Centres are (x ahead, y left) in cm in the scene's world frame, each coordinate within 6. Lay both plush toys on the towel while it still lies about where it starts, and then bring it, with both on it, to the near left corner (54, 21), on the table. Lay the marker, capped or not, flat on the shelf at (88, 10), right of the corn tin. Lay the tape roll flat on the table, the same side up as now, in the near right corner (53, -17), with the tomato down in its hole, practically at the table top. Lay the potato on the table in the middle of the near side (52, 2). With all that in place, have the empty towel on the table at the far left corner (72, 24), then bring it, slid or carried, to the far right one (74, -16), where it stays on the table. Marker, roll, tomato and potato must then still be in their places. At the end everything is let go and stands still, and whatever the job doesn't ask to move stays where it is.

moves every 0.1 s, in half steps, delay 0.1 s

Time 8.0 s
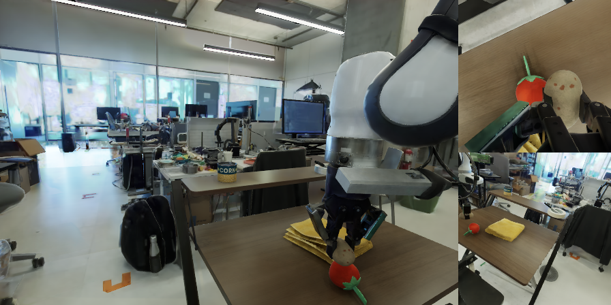C509 R558564352500600500400500503030e606413294

R557512664500564500490
R555514668499566498490
R552516668499566498490
R549516668499566498490
R543520652500560500490
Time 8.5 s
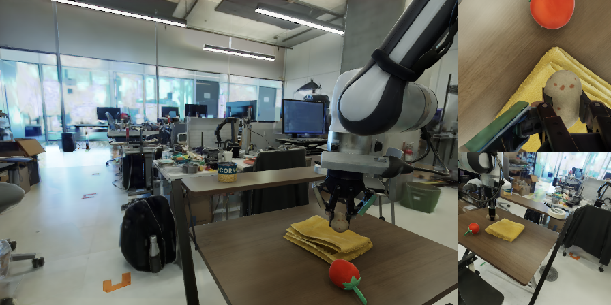C509 R571564381500600499409500541030e609421303

R538522639502556499490
R522544601502540499490
R510564570500526497490
R497570540500516497490
R493566525500510497490
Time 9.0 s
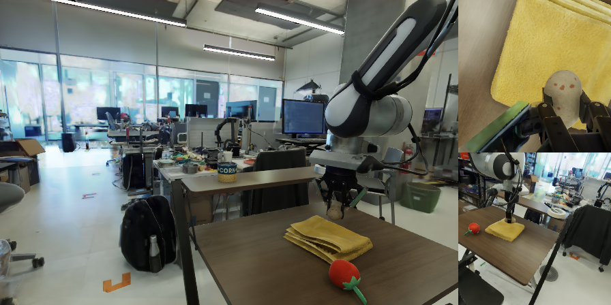C509 R577570398499600499420500559030e609431311

R493552518502508499490
R493538518502508499490
R493522518504508499490
R493512518504506499490
R495504516504506499490
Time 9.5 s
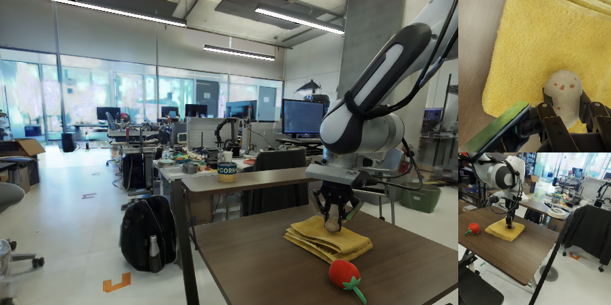C509 R577578398500600498420501560030e608438313

R496502515504506499490
R495502514504506499528
R497504512504506499528
R498506511504506499528
R499506508504504499521
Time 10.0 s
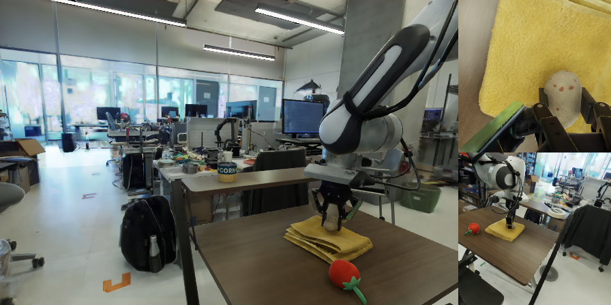C509 R577578400500600499421501562047e608438314

R501504504502502499511
hold
hold
hold
hold
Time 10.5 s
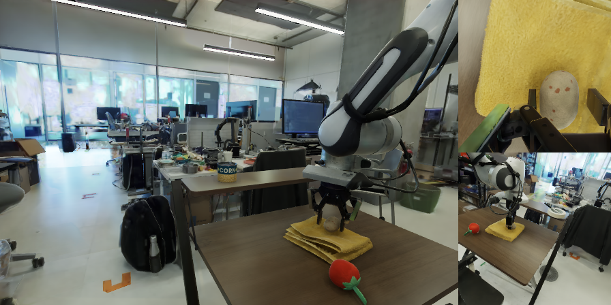C509 R576578400500600500422500563058e608439314

R502478499500494500500
R502458499500488500500
R500424487500478500500
R498392474499466498500
R492390429496458498500
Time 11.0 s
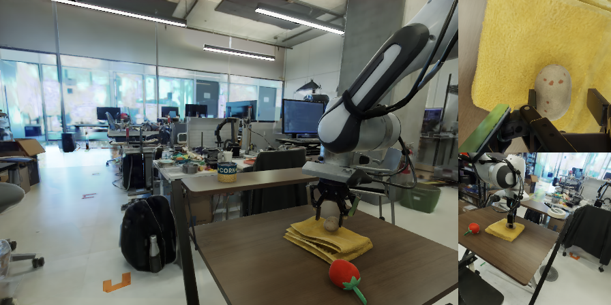C509 R575571402500600502417499556058e608434311

R485400386494454499500
R477428341493452500522
R475450312494450499522
R475464302497450500519
R477470298497448500509
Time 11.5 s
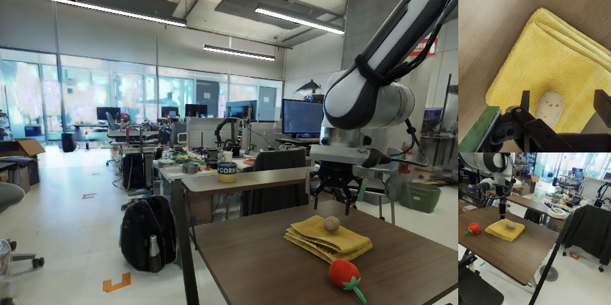C509 R568562380501600500406501533080e608420302

R482470314498452501500
R489468334498456501500
R498468372500466503500
R504470405501472502500
R510474440501480502500
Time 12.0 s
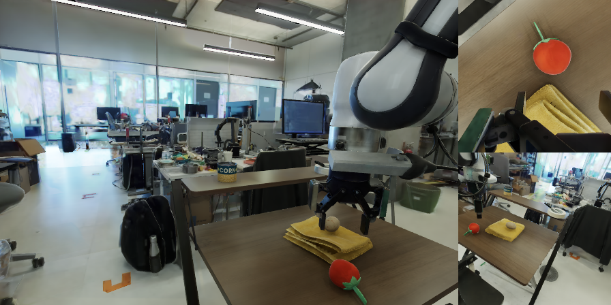C509 R563560357501600500401501515080e608411293

R514478462501486502500
R512482476500488500500
R511486482500490500500
R510486483500490500500
R510488483498492501500
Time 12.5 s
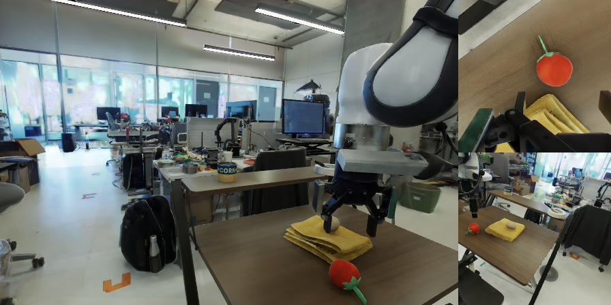C509 R563559354501600500401501512080e609408291

R509488486500492503500
R504488489
R504492495
R502496499
hold
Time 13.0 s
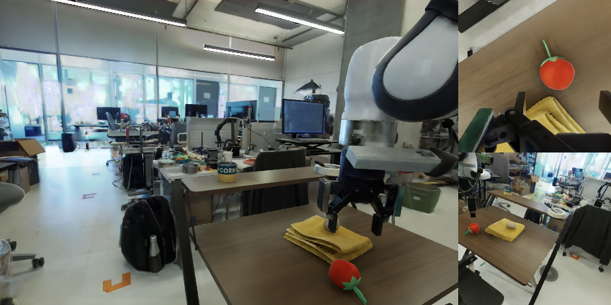C509 R564557352500600500400500509080e610407289

R500504503
R497506502
R497506502
R496504501
R497506502
R497506502
R497504502
R497504502
R495526504
R494546505
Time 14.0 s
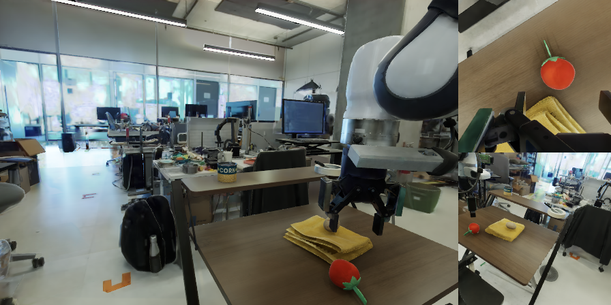C509 R565558352500600500400500509080e610408291

R490576507
R489596508
R486606511500498497500
R484610515
R485590516
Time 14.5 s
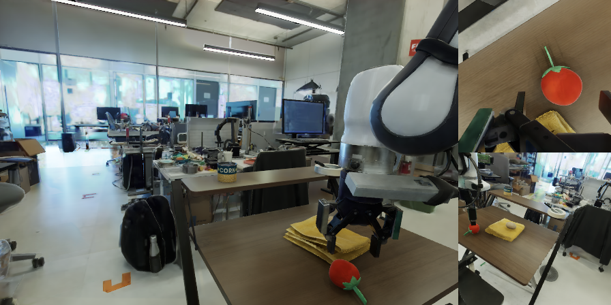C509 R564574351499600499400499508080e606416297

R487570517
R490548517
R495534516
R496518515
R498510514
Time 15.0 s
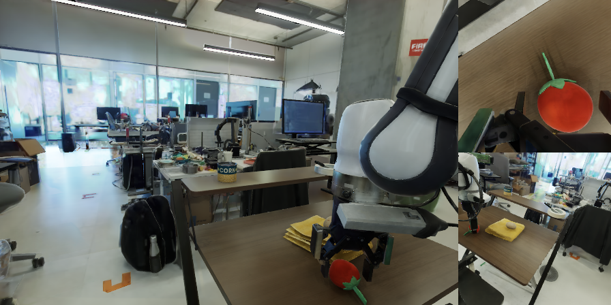C509 R563582352499600499400499508080e602423301

R498504511
R498500511
R499500508503498498460
R499500508502498496460
R499502506500498497460
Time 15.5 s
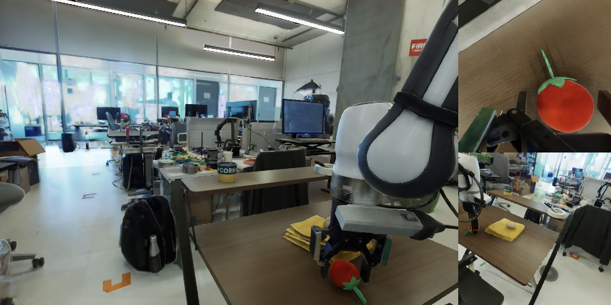C509 R562583353499600499400499508066e602424302

R501502504500500497460
R501502502499500498460
R503502500499500498460
R503486498499500498460
R503470498499500498460
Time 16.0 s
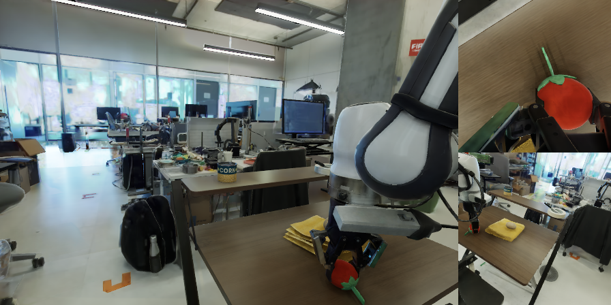C509 R562583354500600500400500507045e601423301

R504438502499500498460
R506408505
R508390507
R510382507
R514402499
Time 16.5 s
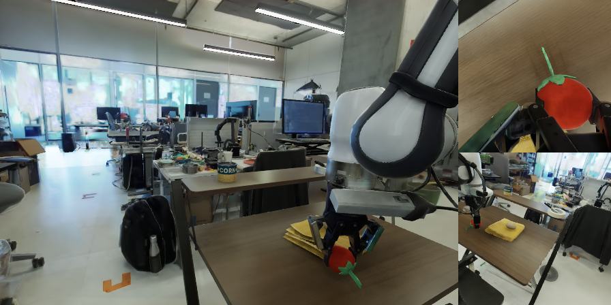C509 R561572358500600501400500508045e603419298

R518422491
R518452484
R519472481
R517482483
R517486483
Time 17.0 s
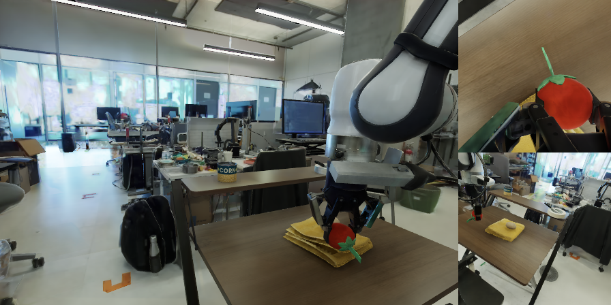C509 R561565358501600501400501508045e606413294

R515486484
R512484486
R507486490
R502488493
R496494495
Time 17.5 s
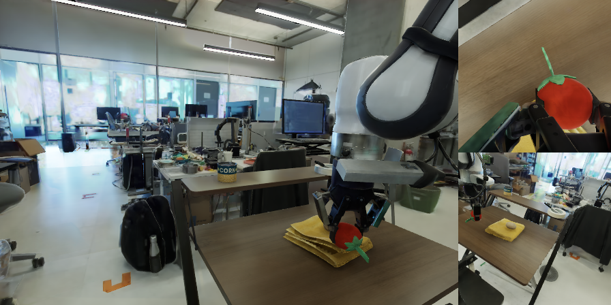C509 R563563357501600500400501507044e607412294

R496500498
R494504499
R496506501
R497506502
R498506504
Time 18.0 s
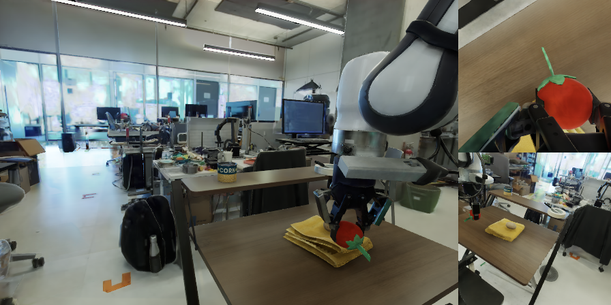C509 R563562356501600499400501507044e608412293

R498506504
R498506504
R498506504
R498506504
R497506527500520500490
R496504552501540502490
R495504588502568499490
R495506611502586499490
R493508625500596497490
R488512628500602497490
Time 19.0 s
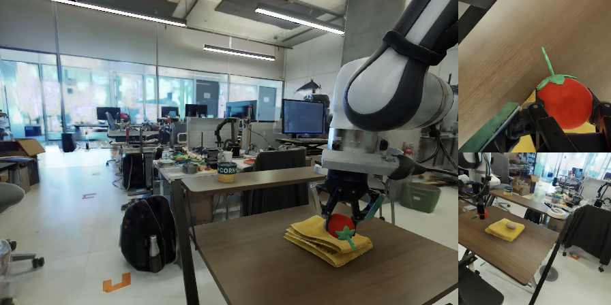C509 R564562369498600499410499543044e606416297

R484514629501604494490
R482514630501604494490
R482516630501604494490
R484518629502604496490
R485544604502580496490
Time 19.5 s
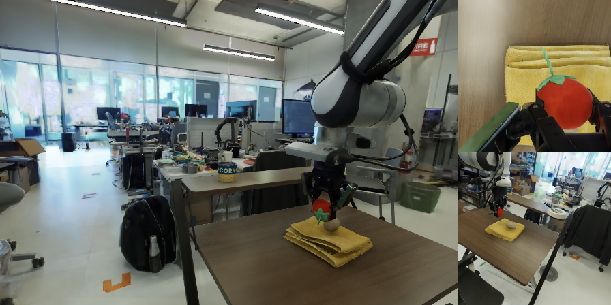C509 R563563390498600498454501589044e601427303

R487568580504556495490
R489576548502532493490
R489572528502518493490
R490554520502510496490
R491536519503508498490
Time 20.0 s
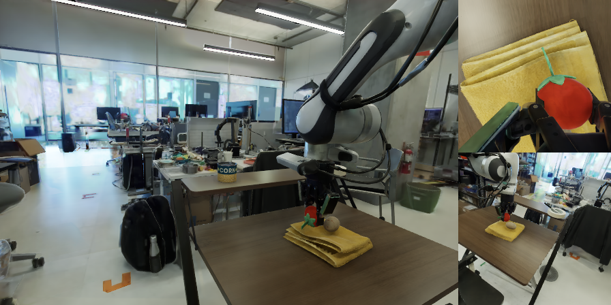C509 R563575397499600498474502596044e598440308

R491518519505506496490
R494506519505506496490
R496500518505506496490
R496498515505506496490
R498498514505506496523
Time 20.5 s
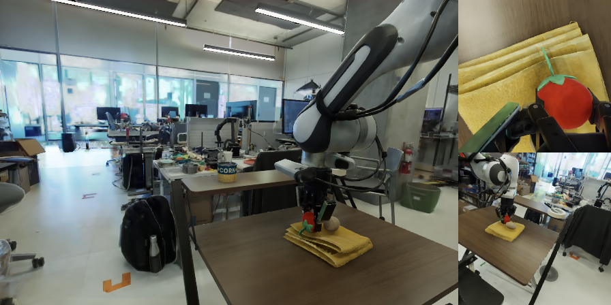C509 R562577398499600498474502597044e597443309

R500498513505506496523
R500500510503504498523
R499500506503502498517
R500502503502500499507
hold
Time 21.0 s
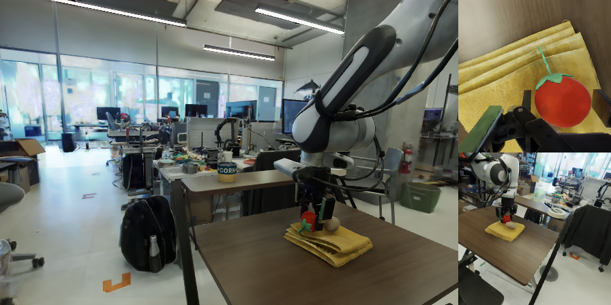C509 R562577400500600499477501597068e596443309

hold
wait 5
R500480500500474500500
R500462500500448500500
R502444499500422500500
R502430493497408502500
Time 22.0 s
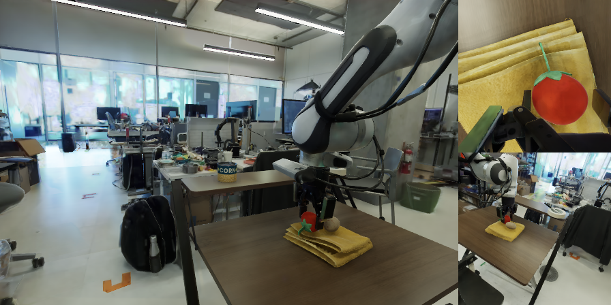C509 R562575401502600501459499591068e597442309

R512426489495400504500
R521428482494398502500
R534436475491396502500
R539444469490396500500
R548454467490394500472
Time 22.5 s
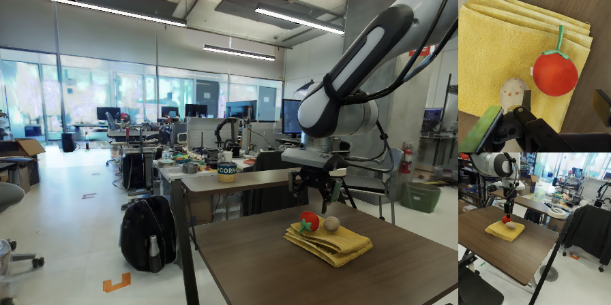C509 R564566404501600503414499551068e603436310

R555462467493394500472
R564472465493394500475
R569476466493394500485
R569480469494394502495
R569482472497394502500
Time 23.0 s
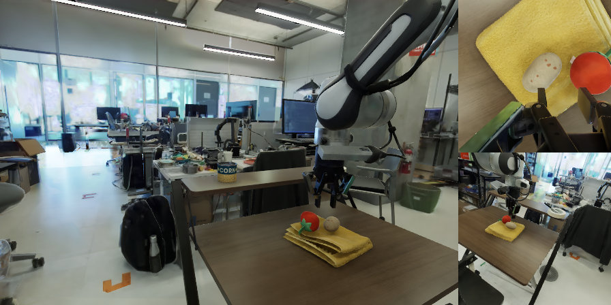C509 R575563402502600500401502490040e612431312

R563482474498404504500
R555482474498412504500
R537482475500438503500
R518480477500462503500
R505480479500478503500
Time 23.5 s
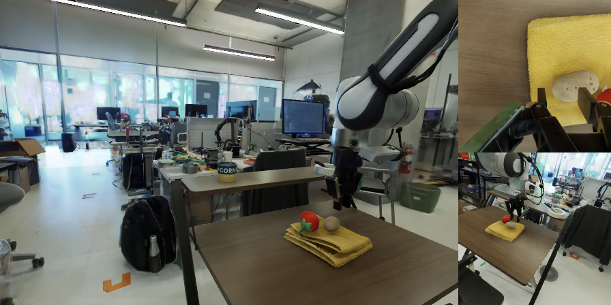C509 R585563401501600500415501447040e620428313

R497480480498486501500
R499482481498490501500
R503482483500492500500
R505484486
R504486489
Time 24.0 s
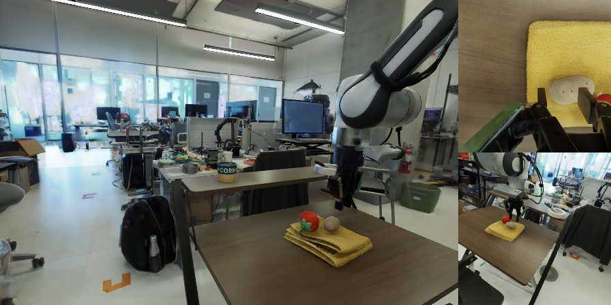C509 R584562399501600500418501443040e621427312

R504492495
hold
hold
R498506504
R498506504
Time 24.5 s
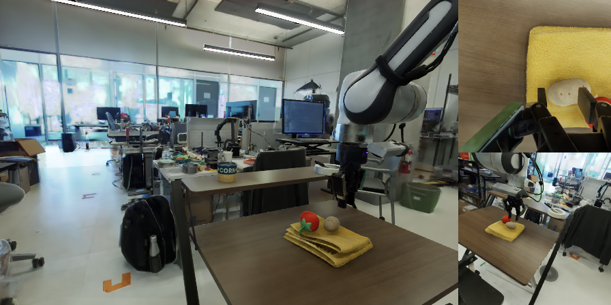C509 R585561398501600500418500442040e621425311

R496504505
R496504505
R498504504
R498504504
R498504504
R498504504
R512522506
R528538507500502500500
R547568510500504500500
R563590511500506500500
R552602509
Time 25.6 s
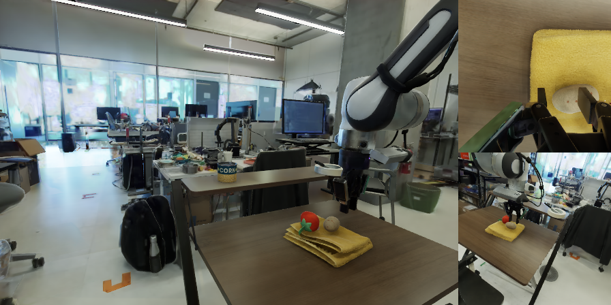C509 R589567399500600500417500444040e622429313

R534606509
R513584510
R500562513
R498542514
R498530514
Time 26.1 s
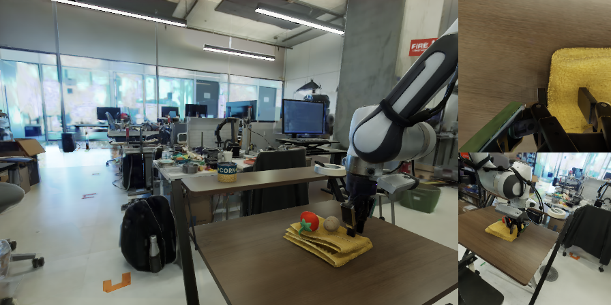C509 R594582398500600499416499446040e623437318

R498526511
R500524510
R500520507
R500518507
R500518507
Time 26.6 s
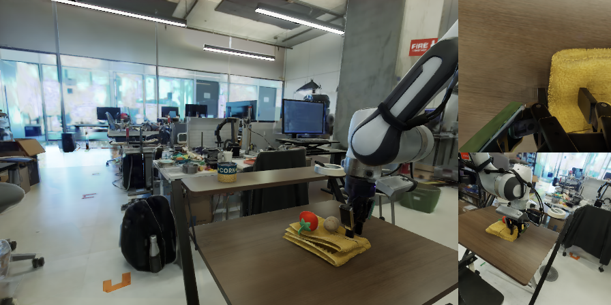C509 R593583399500600499416499446040e623438318

R500518507
R501518504
R502516503
R503516500500498500460
R503516500500498500460
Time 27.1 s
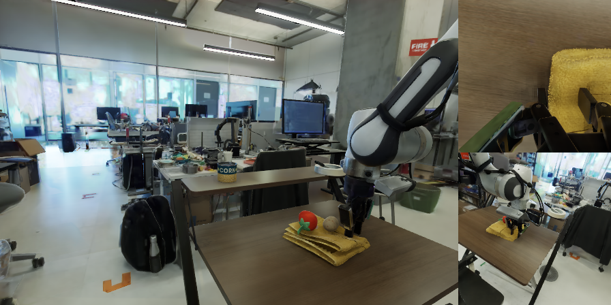C509 R593583400500600500417499445037e623439318

R504518499499500498463
R509520498499500498473
R507514492499500498483
R500508487497500500491
R500498487497500500491
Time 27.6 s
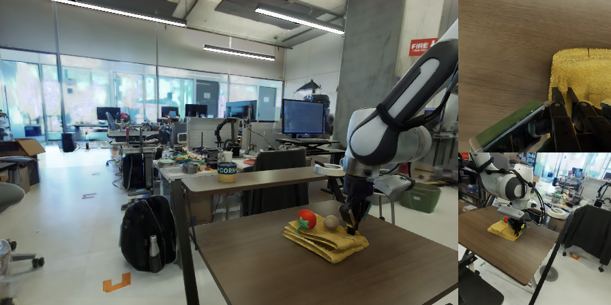C509 R593583401500600501417500445009e623439319

R500490487497500500491
R500490487
R500492487
R500492487
R500492487
R500492487
R500490487
R500492487
R500492487
R500492487
R500492487
R500492490
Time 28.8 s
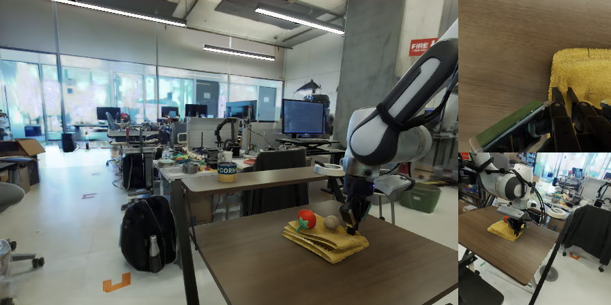C509 R593582400500600500417500444009e623439318

R502494493
R502494499
R501494502
R501496504
R501496504
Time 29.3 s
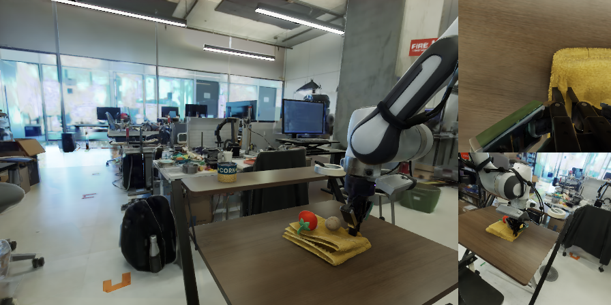C509 R593582399500600499417500444009e623438318

R501498504
R501498504
R501498504
R501500504
R502500503
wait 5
R490500490
R483500477500502500491
R470500460500504500491
R458500444500508500491
R445500426503510500491
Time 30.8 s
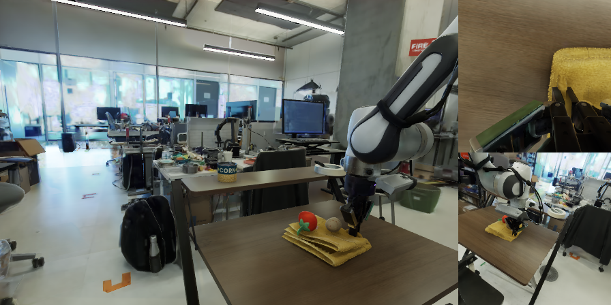C509 R590582395500600498417499445009e621436316

R439498414503514500491
R437498402502516499491
R438498396502516499491
R440498395503516498491
R441496394503516498491
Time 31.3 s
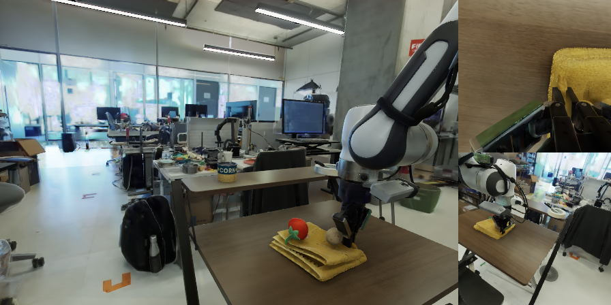C509 R579582381499600498414499449009e615431312

R441496394503518498491
R440496392503518498491
R441496397502516499491
R443496400503516500491
R448496409503516500491
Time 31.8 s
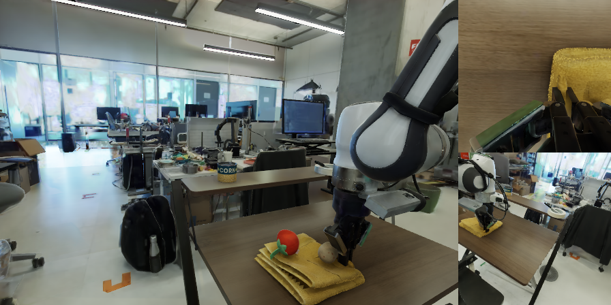C509 R568582363500600498411499455009e607426306

R455496419504516499491
R462496431504514499491
R466496441504512499491
R473496453503510500491
R478496464503510500491
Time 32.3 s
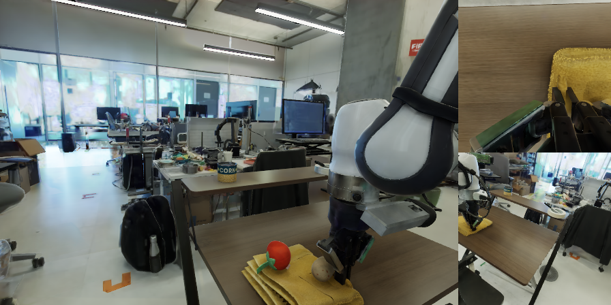C509 R560582350500600498408500460009e601423301

R486496478503508500491
R492498489503508500491
R494498495503506500519
R495498496503506500519
R495498496503506500519
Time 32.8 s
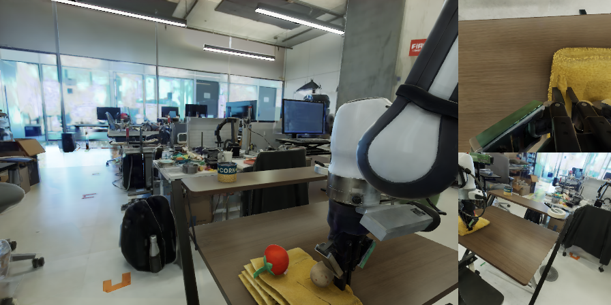C509 R559582348500600498408500461023e600423299

R494498495503506500510
R494500495
R495500496
hold
hold
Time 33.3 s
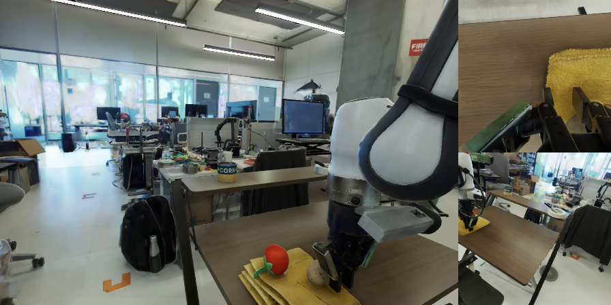C509 R558581347500600499407500463028e599422299

hold
hold
hold
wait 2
R500478500501504502500
R500456500504512502500
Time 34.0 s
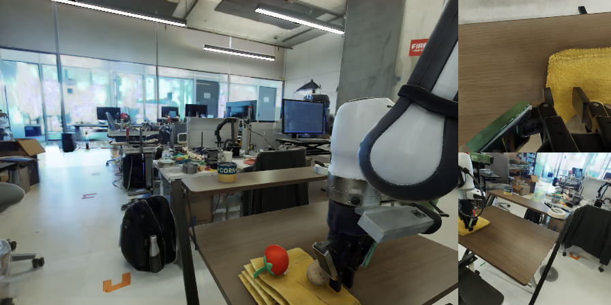C509 R558581348500600500406500465028e600420297

R501412502506526505500
R503374500509536508500
R508356521511548512500
R518350541510554513500
R533372578510558513500
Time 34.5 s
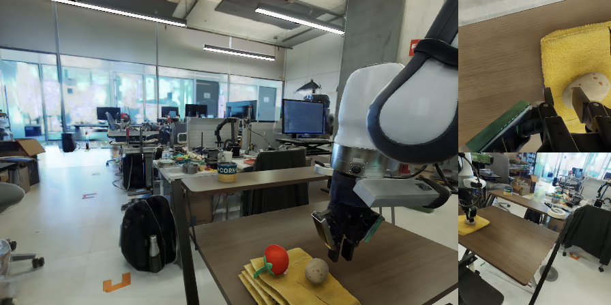C509 R558563353495600507401496485028e604412291

R545400608507558512500
R549424630507558512500
R547440644507556512500
R543448655505556514500
R538450659505556514500
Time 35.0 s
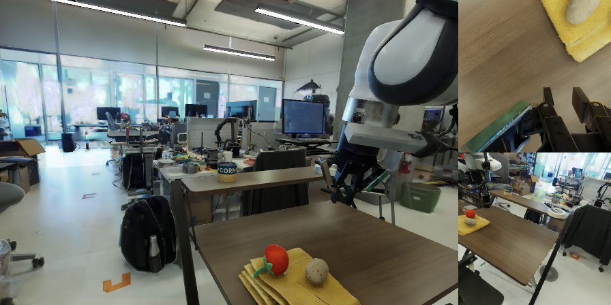C509 R569543379491598520404486524028e611405288

R534454664505556514500
R532458668505554514500
R531464669505554514500
R530466672505554514500
R530468675505554514500
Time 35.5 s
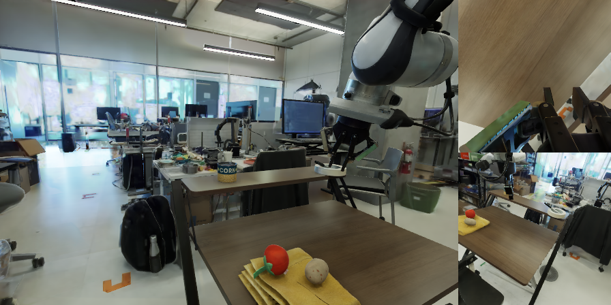C509 R577531404491595529417476551028e613408292

R529468677505554514500
R529468677505554514500
R529468680507554512500
R525472668507550512500
R522478658507546512500
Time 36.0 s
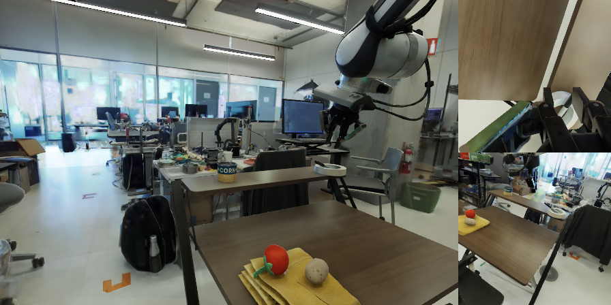C509 R586519433495592538442466574028e611417301

R511492626503534510500
R504504599502526509500
R496514565499514506500
R491520542498508504500
R489524526
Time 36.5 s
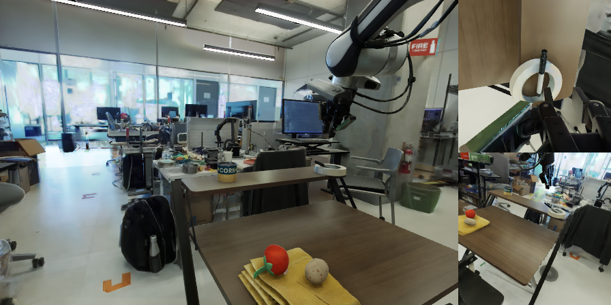C509 R589515448498590542456461581028e610427308

R489522516
R491520512
R494520509
R496516511
R496510511
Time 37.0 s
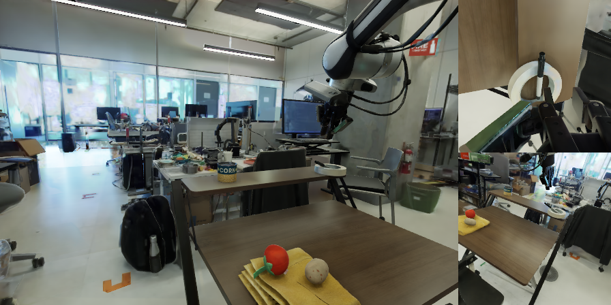C509 R588518449498591541458462582028e609430310

R496502508
R496498505
R497494500
R499494498
R499496496
